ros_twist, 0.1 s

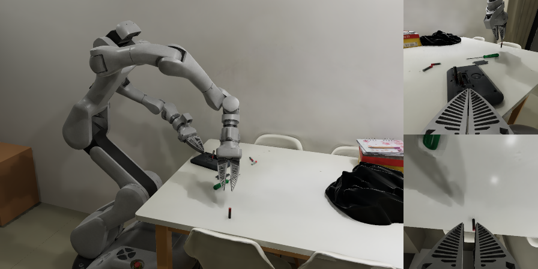R 573 -263 85, 15 -59 -79, 98 22 2, 25. L 312 168 36, 76 -51 -40, -56 -83 -1, 0. Camera 967 -1675 838, -32 89 -34, 94 34 0

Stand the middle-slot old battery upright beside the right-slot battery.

right_twist: {linear: {x: -0.078, y: 0.134, z: -0.007}, angular: {x: 0.66, y: 0.05, z: -0.08}}
right_gripper: {position: 0.026}
left_twist: {linear: {x: 0.000, y: 0.000, z: 0.000}, angular: {x: 0.00, y: 0.00, z: 0.00}}
left_gripper: {position: 0.000}
